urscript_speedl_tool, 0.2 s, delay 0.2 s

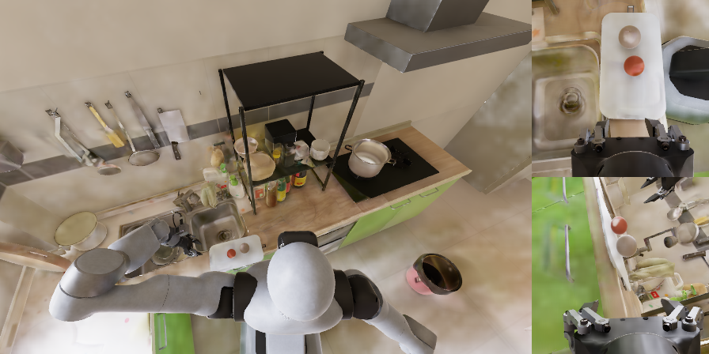R 60 1149 390, -85 8 52, 9 -95 31, 90. L -339 1027 371, 33 94 10, 28 0 -96, 54. Camera 1167, -1 78 63, 100 1 0

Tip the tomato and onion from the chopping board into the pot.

speedl(in_tool([0.108, -0.037, 0.077, -0.07, 0.53, -0.51]), a=5) # right
rq_move(0) # right
speedl(in_tool([0.000, 0.000, 0.000, 0.00, 0.00, 0.00]), a=5) # left
rq_move(100) # left
